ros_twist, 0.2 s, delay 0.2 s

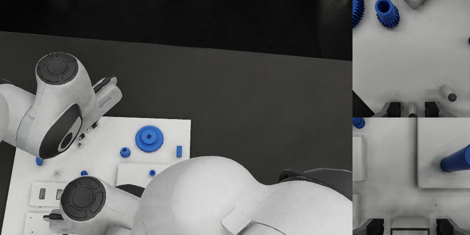R 302 132 30, 0 0 -100, 1 -100 0, 56. L 520 202 23, 0 0 -100, -74 67 0, 25. Camera 147 -15 1021, 38 2 -92, 5 -100 0

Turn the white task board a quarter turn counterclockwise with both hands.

right_twist: {linear: {x: 0.000, y: 0.000, z: 0.000}, angular: {x: 0.00, y: 0.00, z: 0.00}}
right_gripper: {position: 0.016}
left_twist: {linear: {x: 0.001, y: -0.001, z: -0.003}, angular: {x: -0.01, y: 0.00, z: 0.01}}
left_gripper: {position: 0.000}
